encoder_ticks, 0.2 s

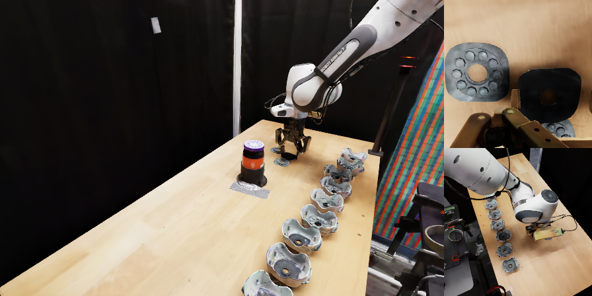R joints -15 40 4 -105 -1 144 -94, 620 -120 13, -3 2 -100, -99 12 3, 68. Camera 338 646 442, 57 -68 -46, -77 -64 0
1883,2500,2089,849,2032,3686,979,68

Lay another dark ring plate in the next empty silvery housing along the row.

1888,2502,2084,845,2023,3707,978,68
